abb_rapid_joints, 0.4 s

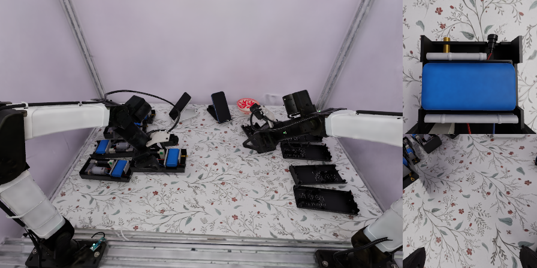R joints 24 92 60 -16 -32 -13, 341 -146 150, 31 72 -62, 81 -54 -22, 94. L joints -28 95 67 -45 26 59, 276 170 107, 4 -50 -86, -100 0 -4, 84. Camera -186 2 643, 74 4 -67, 4 -100 -1
T_ROB_R: MoveAbsJ [24.5,92.0,60.4,-15.9,-32.1,-13.0], vmax, fine, tool0;
T_ROB_R: g_MoveTo 94.4;
T_ROB_L: MoveAbsJ [-27.5,94.9,67.0,-45.4,25.8,58.5], vmax, fine, tool0;
T_ROB_L: g_MoveTo 84.2;

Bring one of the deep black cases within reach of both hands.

T_ROB_R: MoveAbsJ [22.0,98.7,65.8,-22.0,-38.9,-30.1], vmax, fine, tool0;
T_ROB_L: MoveAbsJ [-33.1,104.2,78.9,-39.1,25.6,51.5], vmax, fine, tool0;
T_ROB_L: g_MoveTo 71.1;
